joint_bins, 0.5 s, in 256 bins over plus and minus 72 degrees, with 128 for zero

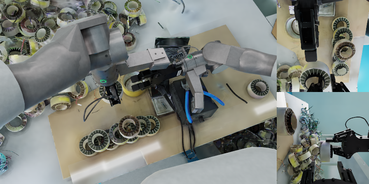R joints 63 55 -95 -87 -50 -45 -42, 376 -35 192, -1 100 -1, 1 1 100, 51. L joints -134 11 130 -103 -87 51 -39, 352 39 203, -1 0 -100, -100 -1 1, 17. Camera 107 50 832, 35 -12 -93, -33 -95 0

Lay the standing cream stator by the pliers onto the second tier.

136 168 134 113 142 104 176 188 126 138 131 95 59 129 201 0
